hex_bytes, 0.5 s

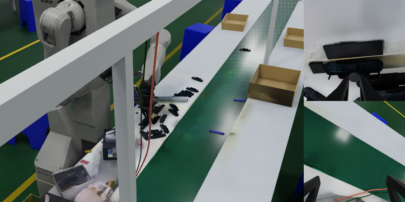R -53 851 1488, 71 61 -34, -8 -40 -91, 89. L -21 1133 1795, 1 100 0, 52 0 85, 15. Camera 1169, 0 49 87, 100 0 0

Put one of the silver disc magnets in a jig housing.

80080080080080080001F8307CF88D802816841E08
